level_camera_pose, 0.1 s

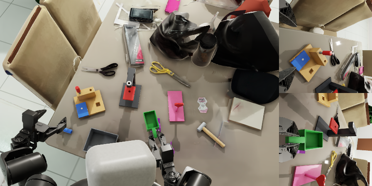R 85 1065 292, -20 46 86, 97 0 22, 16. L -361 1021 373, 26 58 77, 94 3 -34, 92. Camera 1164, 1 91 42, 100 -1 0
R521766323480546586597500522016 L410755343526558577594503466092

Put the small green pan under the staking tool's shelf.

R519765326478545586597500525000
